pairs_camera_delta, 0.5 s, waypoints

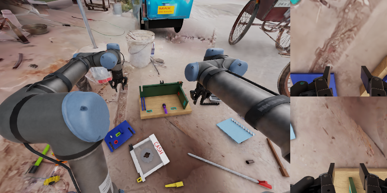R 347 38 662, 5 82 57, -99 10 -5, 41. L -197 -53 788, -3 79 61, 82 -34 47, 50. Camera 750, -3 -66 -75

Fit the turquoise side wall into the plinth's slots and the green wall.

R: position x=+0 y=+0 z=+0 grip=+1 | L: position x=-206 y=+9 z=+69 rotation rx=-7.4 ry=-1.9 rz=-18.2 grip=-1
